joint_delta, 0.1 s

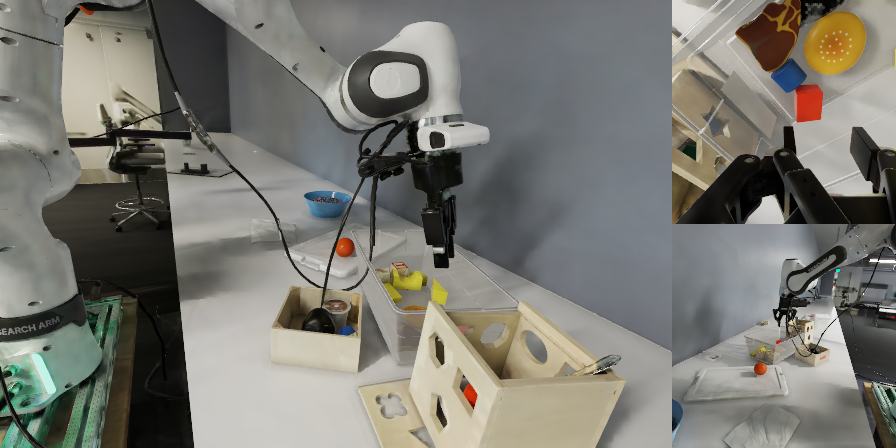R joints -15 12 -6 -110 -11 133 41, 599 -256 152, 11 -22 -97, 81 58 -4, 45. Camera 207 -627 374, 43 84 -33, 90 -44 5

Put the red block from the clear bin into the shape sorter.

R503518495522485503522501
